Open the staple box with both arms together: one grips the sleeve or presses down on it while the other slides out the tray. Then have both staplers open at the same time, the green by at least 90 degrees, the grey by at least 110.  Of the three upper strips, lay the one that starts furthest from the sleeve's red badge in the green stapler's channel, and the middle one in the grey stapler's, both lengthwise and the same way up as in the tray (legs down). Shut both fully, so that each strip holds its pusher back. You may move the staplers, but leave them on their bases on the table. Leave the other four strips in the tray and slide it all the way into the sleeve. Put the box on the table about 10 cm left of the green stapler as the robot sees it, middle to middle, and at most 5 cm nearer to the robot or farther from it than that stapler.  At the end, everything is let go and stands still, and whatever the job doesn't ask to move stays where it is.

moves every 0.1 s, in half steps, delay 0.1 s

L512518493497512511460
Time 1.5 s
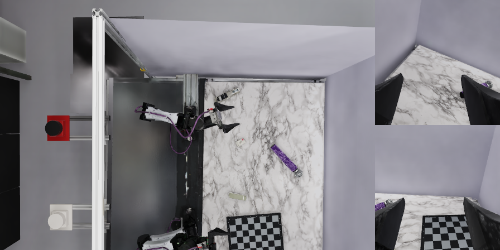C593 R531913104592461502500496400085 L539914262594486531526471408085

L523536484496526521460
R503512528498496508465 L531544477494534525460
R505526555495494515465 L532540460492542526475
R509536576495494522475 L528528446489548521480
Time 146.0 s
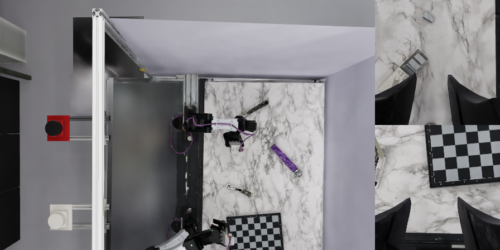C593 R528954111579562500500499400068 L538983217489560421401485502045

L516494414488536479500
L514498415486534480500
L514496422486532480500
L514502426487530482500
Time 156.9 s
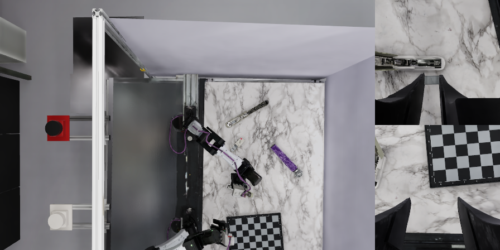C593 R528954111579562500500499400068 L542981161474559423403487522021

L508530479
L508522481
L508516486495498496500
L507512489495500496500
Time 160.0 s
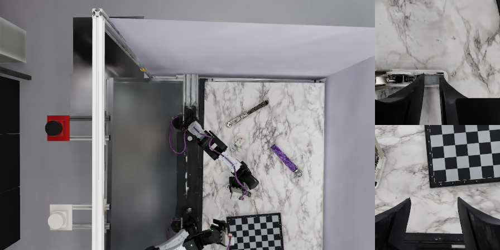C593 R528954111579562500500499400068 L540988155475558422403487522021

L500508500
L500510500
L500510500
L500512500
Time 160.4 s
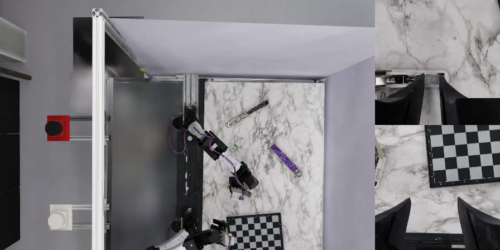C593 R528954111579562500500499400068 L540989154475557422403487522021

L499512503
L499510503
L499508503
L500504500
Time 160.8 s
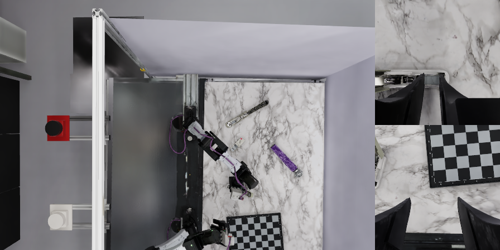C593 R528954111579562500500499400068 L540990154474557422403487522021

hold
hold
hold
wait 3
L499502503502500499514
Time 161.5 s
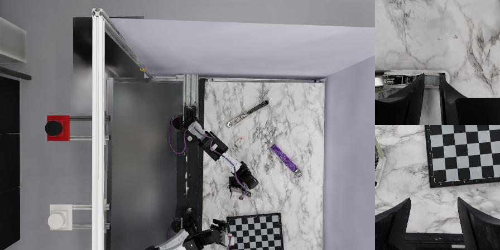C593 R528954111579562500500499400068 L540991154475558422403487522021

L501502502502500499506
hold
hold
hold
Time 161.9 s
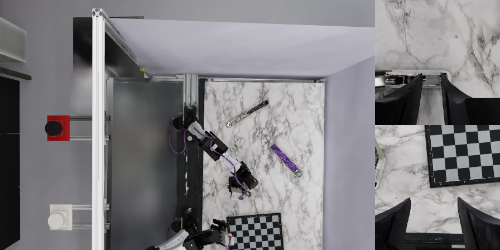C593 R528954111579562500500499400068 L540991154475558422403488522027

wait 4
L498488501
L498476501
L498452501
L498430501
L502414515500484500500
L506402529498468497500
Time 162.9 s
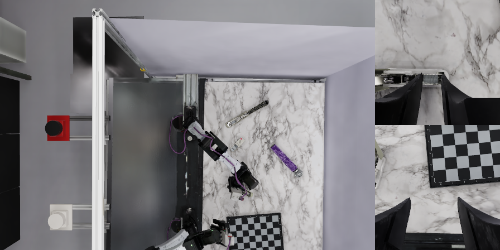C593 R528954111579562500500499400068 L539990155474560424403485521027

L507404547497452495500
L511420561498444497500
L520440565498438497500
L526452566499436498500
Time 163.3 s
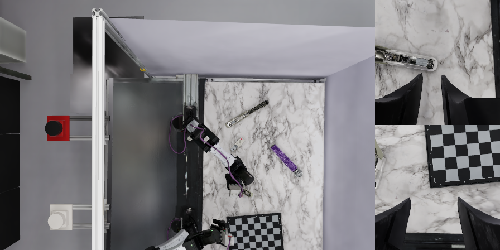C593 R528954111579562500500499400068 L536980163488562423401485503027

R501502529501504502500 L531460563498438497500
R505504560502508503500 L533460555497442495500
R507506578501512506500 L532460546496448493500
R511512573501522506491 L529464545496452493500
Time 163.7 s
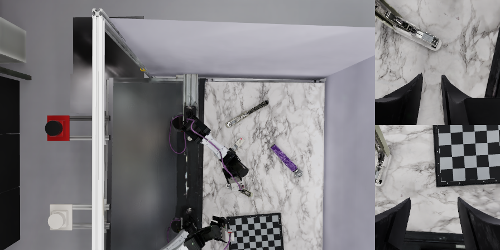C593 R527956118577564503505499400068 L537978173507565425404484477027

R515514561503532501490 L528466546496454493500
R514518559505534497493 L527468549496454493500
R511508538506528494500 L527470533493464492500
R514506543508526493490 L525472534494464494508
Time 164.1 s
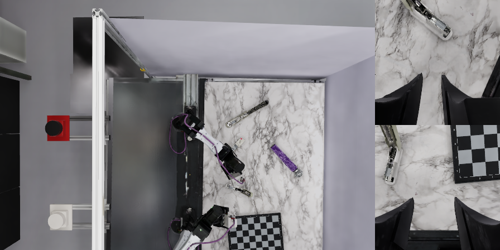C593 R528963132572570496499495400058 L537976182523567429411485457027

R515506549507526491490 L524474539496462493508
R518516569506524494493 L522474548497458495506
R514512555504518495500 L520472537496466493500
R516516551506520494500 L519474540497464495507
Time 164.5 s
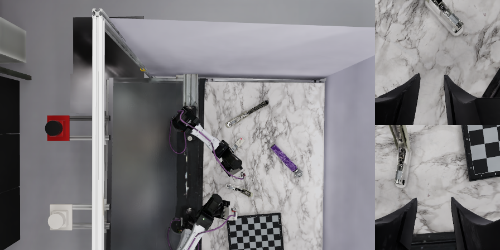C593 R529968140569571490491494401049 L538974187534567434418487445035

R517510555509520492500 L516482546498462497507
R519516575508520493500 L513488557499456498505
R515516556503516493500 L513486546499464498500
R515522552503516493500 L516484546498464497507
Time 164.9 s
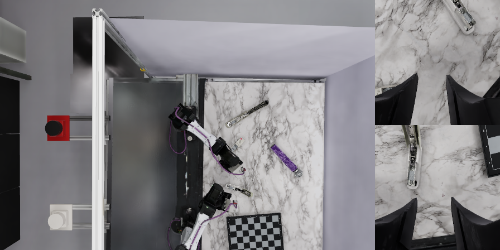C593 R530972149568572487486496401049 L539974192542568440426488434041

R515524552505518492500 L515486549499462498507
R517532567504518495500 L512488558501456497505
R514524550504514495500 L512486547499464498500
R510508524503510493500 L512486556501458497500
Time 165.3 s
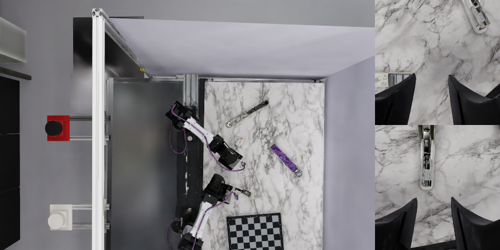C593 R531979157566573484480496402049 L539973198550569447436488424048

R508488505504508491500 L512490567502450499500
R505482501502506492500 L512494586502440499500
R506482499500504493500 L512492593503434498500
R506482499500502493500 L511492596503432498500
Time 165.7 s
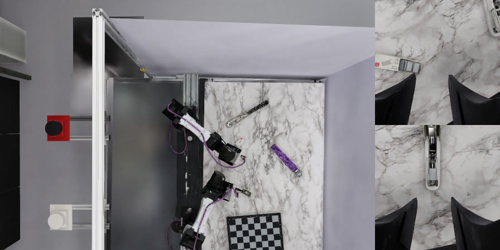C593 R532980160566573483477498403049 L539972208560570461455490411048

R505484497499502494500 L509496597504432500500
R501488495 L509500600504430500500
R500490496 L508500603506430499500
R500494496 L507500601506430499500
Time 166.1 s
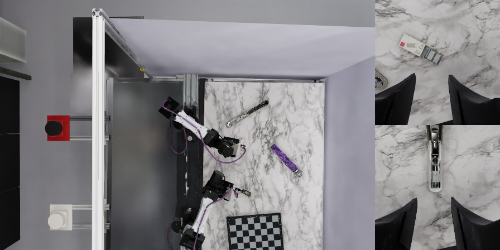C593 R533979160568571483476500403049 L540972220567572482482492402048

R499496494 L505500602506430499500
R498498497 L503502603508430498500
L502502601507430496500
L503498575506448494500
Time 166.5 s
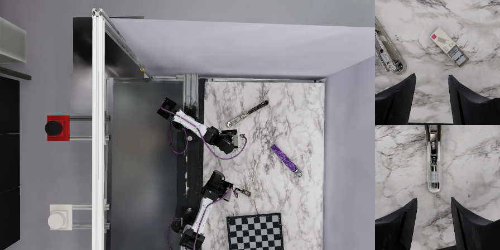C593 R532978160568571482476499403049 L540973233568573505512496401048

L503498571506452494500
L501500564506456494500
L502502566504454495500
L502500555504464495500
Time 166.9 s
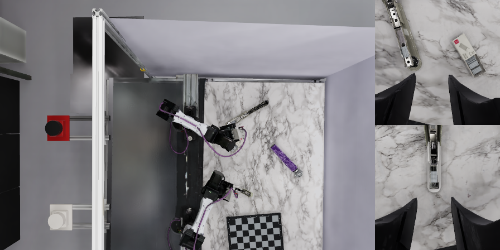C593 R532978160568571482476499403049 L540974241566573519530497405048

L502504546505468497500
L502506538507472496500
L502508538507472496500
L502508538506472494500
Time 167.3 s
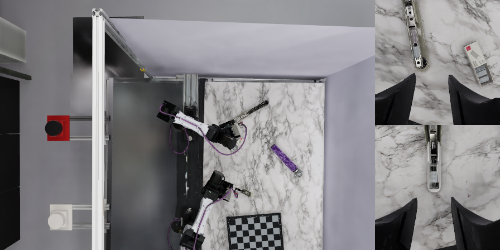C593 R532978160568571482476499403049 L540975244562574526540499408048

L502506538506472494500
L502504538506474494500
L503504536506474494500
L502502531506480494500
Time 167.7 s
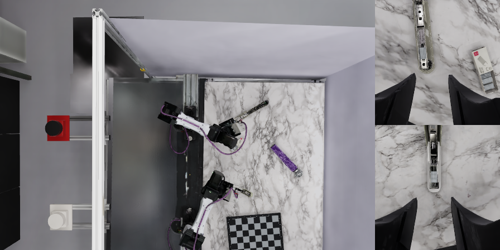C593 R532978160568571482476499403049 L540977247560574531547500411048

L502498527506484494500
L502496522504488495500
L502494520503488493500
L502494520503490493500
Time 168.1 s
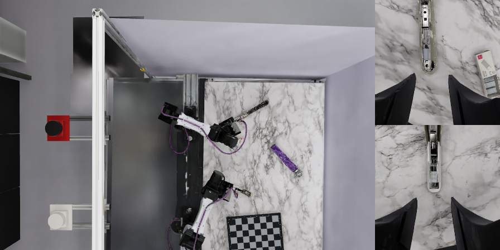C593 R532978160568571482476499403049 L539978248559573534550500413048

L501494518504490495500
L502494515504492495500
L503494510503494493500
L501496506
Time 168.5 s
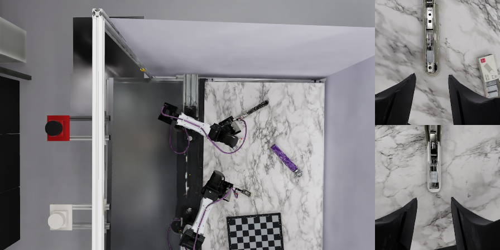C593 R532978160568571482476499403049 L540977250559572537552501415048

L502498503
hold
L503498498
L503500498
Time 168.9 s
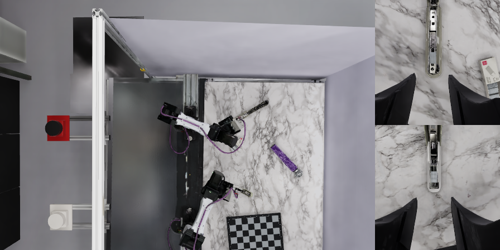C593 R532978160568571482476499403049 L539977251559571538554501416048

L503500498
L503498498
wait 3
R528496492501500509500 L524498513493502511500
R557492487503500517500 L548498530487502522500
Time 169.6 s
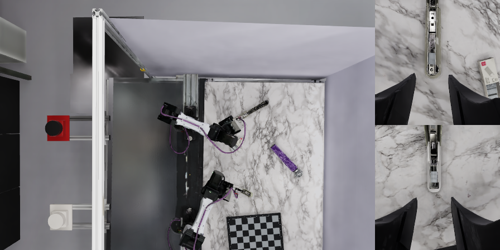C593 R532978160568571482476499403049 L540977251559571538554500416048

R566490486505500520500 L558496531484504524500
R581490484505498525500 L574488519479512524500
R578498493506492529500 L577490512476518526500
R569506498505490527500 L572484508476518522500
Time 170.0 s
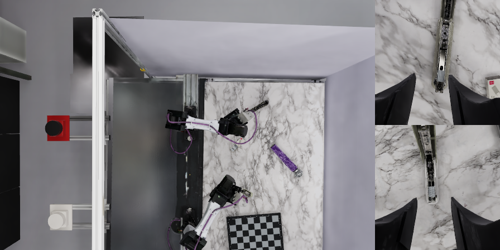C593 R542975156561577482472500404049 L547978260547580538560503420048

R573516494504490530500 L570490516476518526500
R571524490503488533500 L559500516475518532500
R565522491504488530500 L549498512475518532500
R569526487505490532500 L552502518473516533500
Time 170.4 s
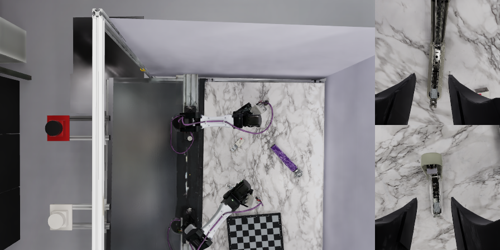C593 R555974155552584485472501404049 L560977266539587530559502419048

R565532484504490535500 L548504518472516535500
R560532487505490532500 L543502514475514532500
R535530488503490524500 L543508514474514534500
R505526492500490519500 L531510509472514535500
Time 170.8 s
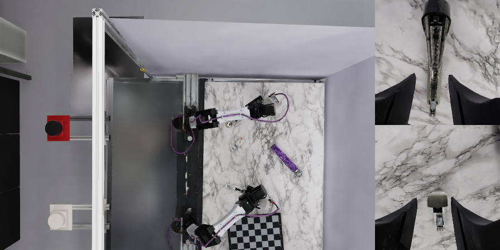C593 R568977152541590488472500404049 L572978273526594520558502418048

R491516501500490512500 L534508510474512534500
R497512502501494509500 L513508502479510527500
R500512504501494506500 L497510495479510527500
R502512503500496504500 L493506488479510524500
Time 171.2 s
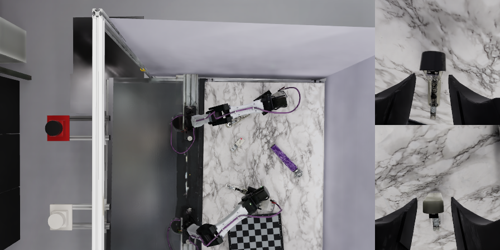C593 R567977151538592489474499403049 L579981277516598513556502417048

R502512503 L505504492482508520500
R501512502 L504510495484506519500
R503506501 L495510491484506519500
L494506490484506516500
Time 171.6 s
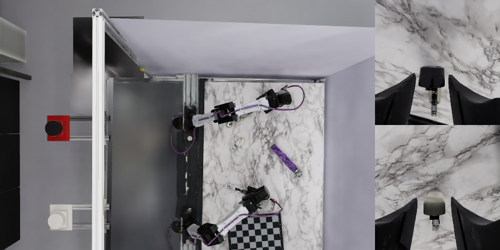C593 R566979152536593489476498403049 L583982279511599510555503417048

L496502489483506515500
L497500490485506514500
L497502490485506514500
L490502487485506514500
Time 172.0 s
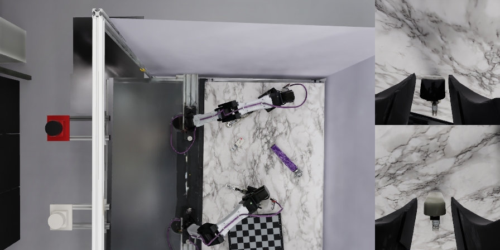C593 R566979152536593490476498403049 L585983281507599508555503417048

L485500483487506513500
L483498480487506510500
L484494481489506509500
L489494481490506506500
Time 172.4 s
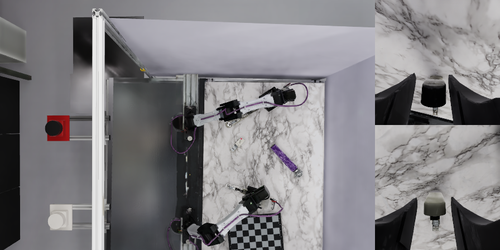C593 R566979152536593490476498403049 L585984281505600507555503416048

L489494481490506506500
L491496485491504505500
L491500489493502504500
L495502491
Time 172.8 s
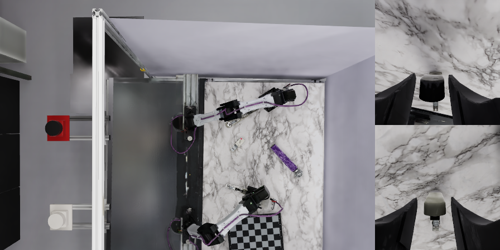C593 R566979152536593490476498403049 L584983280503600503553501416048

L498502497
hold
hold
hold
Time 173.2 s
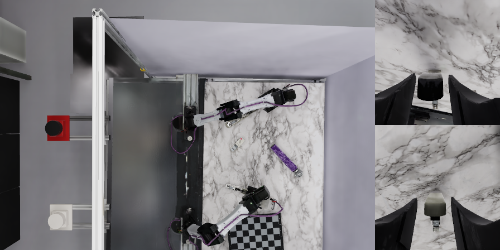C593 R567979152536593490476499403049 L584983279502600502553500415048

hold
R500500500500500500468 L500502500500500500468
R500500500500500500468 L500502500500500500468
R500500500500500500476 L500502500500500500477
R500500500500500500489 L501502502500500500489
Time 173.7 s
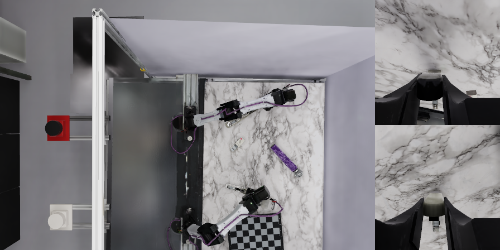C593 R567979152537593490476499403028 L584983279502600502553500415027

R500500500500500500489 L500502500500500500489
R500500500500500500489 L500502500500500500489
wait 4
R488478503496500486490 L493478497506500494490
R475456505491500470490 L487454494511500487490
R466452506488500456490 L483446491514500477490
R460452508486500445490 L490434495521498464490
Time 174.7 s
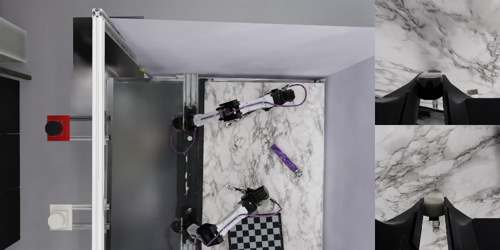C593 R566978152541590488476498403029 L581984278501600501553501415028

R466458509488502442490 L500426493526500454490
R475468505489504439490 L510424494528498450490
R479478503489506439490 L516428495530498445490
R480480502488508437490 L515434498532496444490
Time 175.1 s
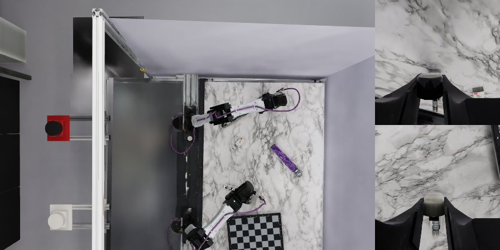C593 R558974154564575484479497402029 L575978275514598510551501414028

R480478505490508436490 L512438497531494442490
R481474504490508433490 L515434498532494441490
R480474502490508433490 L517432497532494437490
R479472501493508434490 L517434497534494436490
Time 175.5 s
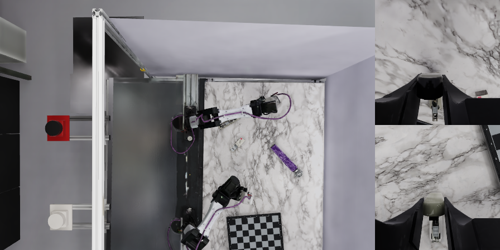C593 R554975155579558480480494402029 L571976273529594519550502414028

R481472500495508438490 L512436497534492433490
R483472499496508442490 L514436496533492431490
R491486496499508456490 L512440497535492430490
R498500492500508469490 L511444496533490431490
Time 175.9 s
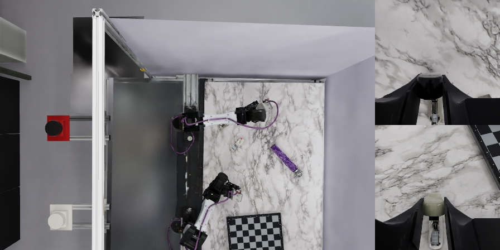C593 R550975157591535479479497402029 L565972269551580531549503413028

R501504490499508479490 L510450497533490431490
R498506489495506487490 L506454494532490432490
R495506487493504492490 L503460493528490434490
R492504486492502495490 L499464491526492438490
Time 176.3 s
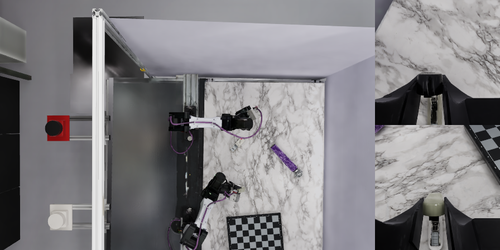C593 R552974158593529478476501403029 L562970267567561541550504413028

R489506486491502496490 L499468491523492444490
R489506486491502496490 L497472490520494448490
R489506486491502496490 L495478491519494454490
R492504491492500498490 L491480493516494460490
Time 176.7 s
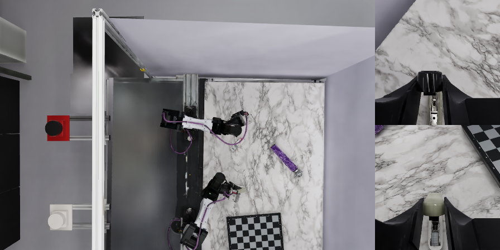C593 R551975157593528477475501403029 L560969264579539548551503414028

R495502496 L493482497512494469490
L498490501507494480490
L499496503503496486490
L502502503501496490490
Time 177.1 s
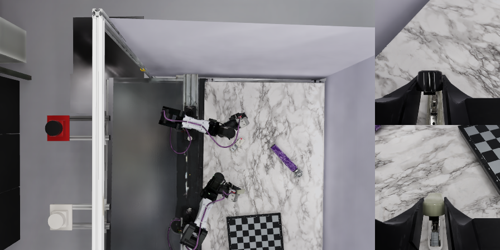C593 R550975156593526476475498403029 L559968263582526550552501414028

L499508503500496493490
L499512503
L497512502
L496512500
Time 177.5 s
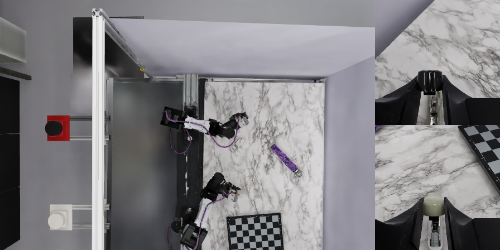C593 R550975156593526476475498403029 L559968264583523551553500415028

L493512500
L493512500
L493512500
L493512500
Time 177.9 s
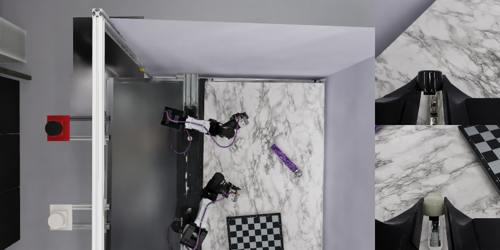C593 R550975156593526476475498403029 L560968264583523552553499415028

L493512500
L495512499
L495510499
L495512499
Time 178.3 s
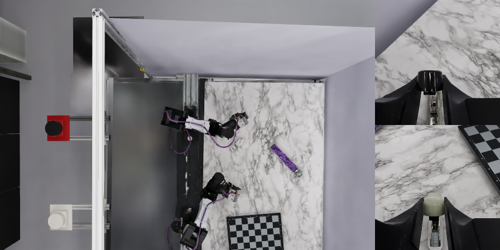C593 R550975156593526476475498403029 L559968264583522552553499416028

L496510500
R501500502501500502525 L497512499500502504508
R501500502501500502525 L500512500
R503488501505500516521 L482526490495502515500
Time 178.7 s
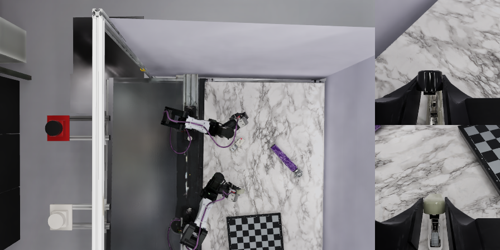C593 R550975156593526476475498403041 L559968264583521552554499416028

R506476499509500530500 L466536478488502526500
R509464499514500543500 L450552472481500535500
R508460493517500552500 L442564469478500541500
R502462485518500557500 L444578473477500547500
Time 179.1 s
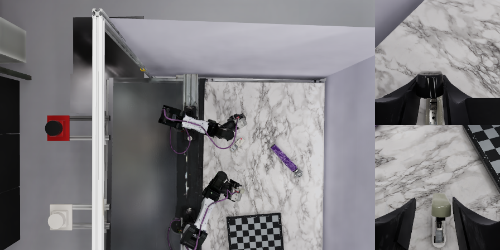C593 R552971158590536477476497403053 L555972261581530550553498415028

R494470483515498561500 L447586474475500548500
R486486485510498548460 L460584480480500537500
R480498486507498535460 L476568484486498520500
R478508490504498523471 L496546486490498499500
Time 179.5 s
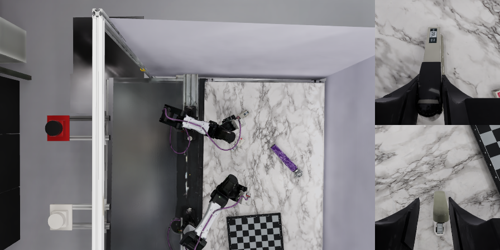C593 R554965157580556479476498403028 L546987258571554546552505415028

R483506491504500514500 L508532486490496487500
R492498495507502508500 L525506487490496480500
R498494497508502505500 L530488487492496479500
R502490499508502502500 L531478489491498482500
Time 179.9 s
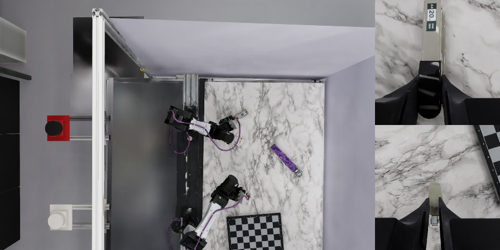C593 R552968156576561479477495403013 L543995257568557546552507415027

R503488501507502500500 L526478489492498484500
R504486502506502499500 L526478489493500485521
R501488502 L526478489493500485521
R502492499 L526478489493500485516
